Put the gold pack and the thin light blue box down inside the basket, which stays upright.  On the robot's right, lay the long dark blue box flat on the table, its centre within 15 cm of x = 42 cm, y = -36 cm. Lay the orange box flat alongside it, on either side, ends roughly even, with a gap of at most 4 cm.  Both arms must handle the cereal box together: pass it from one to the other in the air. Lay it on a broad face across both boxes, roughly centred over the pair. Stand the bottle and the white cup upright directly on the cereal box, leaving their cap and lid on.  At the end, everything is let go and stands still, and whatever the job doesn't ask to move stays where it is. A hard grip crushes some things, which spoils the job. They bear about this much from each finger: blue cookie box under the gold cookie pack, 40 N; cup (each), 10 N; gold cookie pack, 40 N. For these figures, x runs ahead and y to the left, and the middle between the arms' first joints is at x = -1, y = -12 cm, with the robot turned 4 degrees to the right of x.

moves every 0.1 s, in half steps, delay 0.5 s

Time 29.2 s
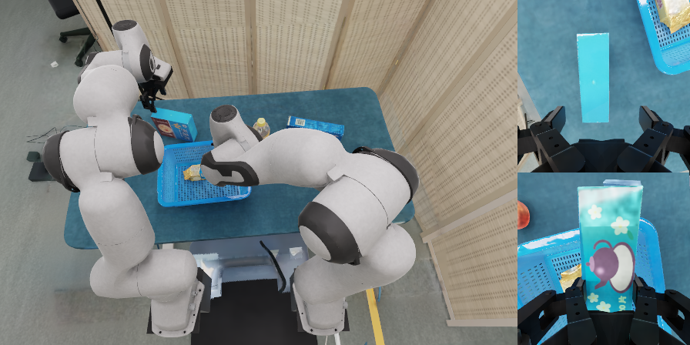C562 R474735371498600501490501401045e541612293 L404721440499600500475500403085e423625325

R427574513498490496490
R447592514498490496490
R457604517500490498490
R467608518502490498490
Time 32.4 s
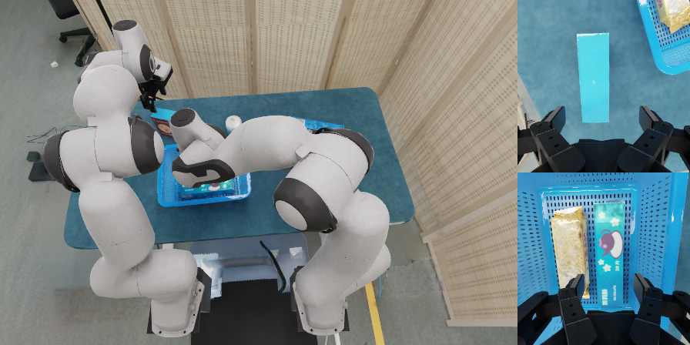C562 R449739372499600501511501401056e530618307 L404721440499600500475500403085e423625325

R496498504
R496498504
R498498502
hold
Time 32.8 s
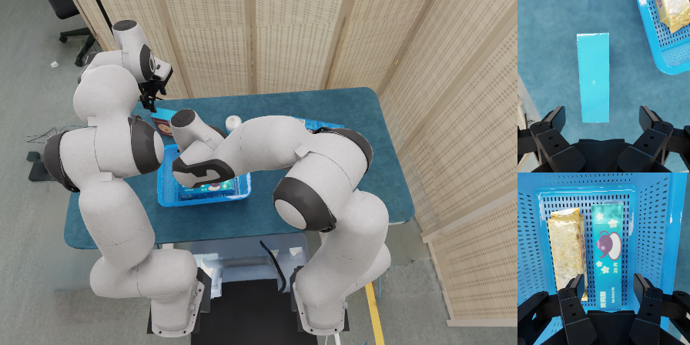C562 R449741371500600500511500401056e530619307 L404721440499600500475500403085e423625325

hold
hold
R522498504500502498528
R544498507500502498528
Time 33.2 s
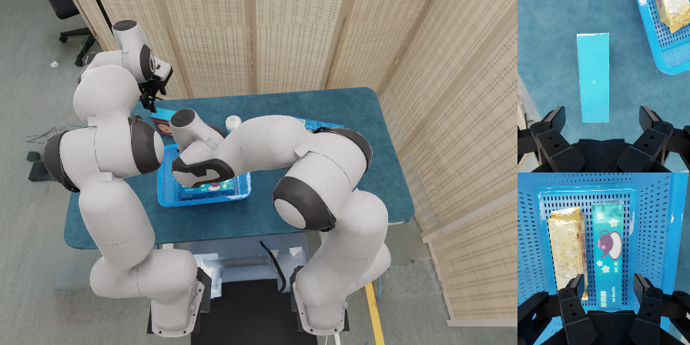C562 R449740371500600500511500401056e530619308 L404721440499600500475500403085e423625325

R569496511500504500525
R591494511500506500516
R608490508502506500507
R614486504504506500500
R614484502506506500500
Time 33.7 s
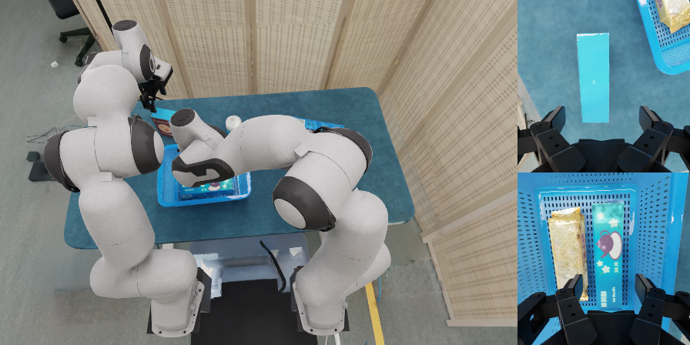C562 R450740372500600500511500401064e530619308 L404721440499600500475500403085e423625325

R610482500508508501500
R608484500508508503500
R606486500508506503500
R608488500508506503500
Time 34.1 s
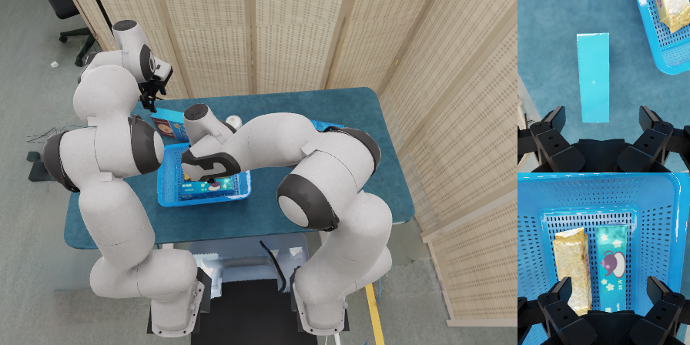C562 R458741375500600498509497400085e533618307 L404721440499600500475500403085e423625325

R608488502508506503500
R606488504508508503500
R606488504508508503500
R604490507508508503500
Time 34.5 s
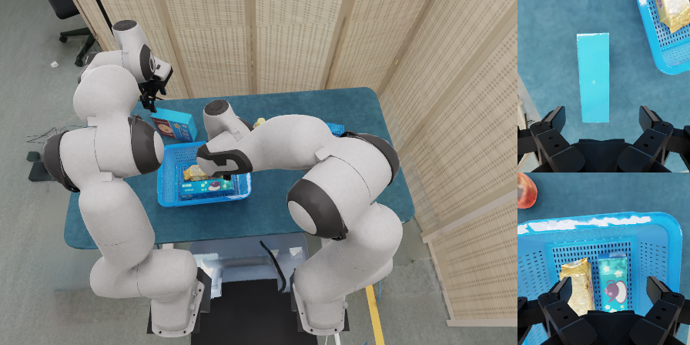C562 R474740377501600497505497400084e538615302 L404721440499600500475500403085e423625325

R602490509508506503500
R599490515508506503500
R597490519508506503500
R592492525508508503500
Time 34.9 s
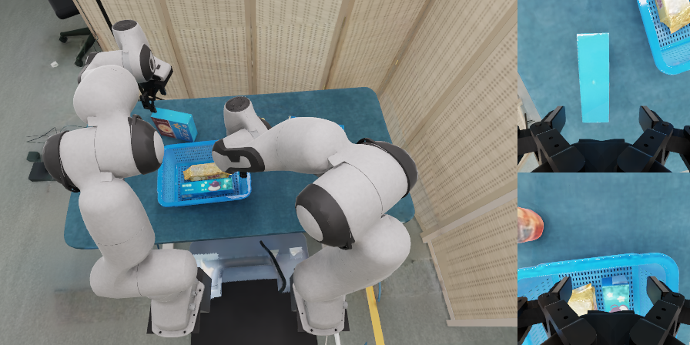C562 R487739379501600497502497400084e542613298 L404721440499600500475500403085e423625325

R590492527508508503500
R588492530508508503500
R586492534508506501500
R583492542508506501500
